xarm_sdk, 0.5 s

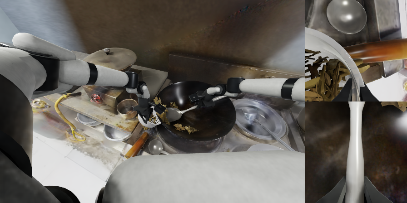R 507 -210 144, 10 29 -95, 96 24 17, 15. L 400 95 174, -43 -2 -90, -75 57 34, 6. Base. Camera 65 55 678, 68 0 -73, -3 -100 -3
right.set_servo_cartesian([507.2, -210.0, 144.0, 169.8, -15.0, 106.6])
right.set_gripper_position(145)
left.set_servo_cartesian([399.7, 95.0, 174.4, 159.3, -14.7, -121.8])
left.set_gripper_position(61)
base.move(0.0, 0.0, 0.0)

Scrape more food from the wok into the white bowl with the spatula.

right.set_servo_cartesian([507.3, -210.0, 144.0, 169.7, -15.0, 106.6])
right.set_gripper_position(0)
left.set_servo_cartesian([383.1, 91.5, 176.2, 158.7, -15.1, -119.3])
left.set_gripper_position(0)
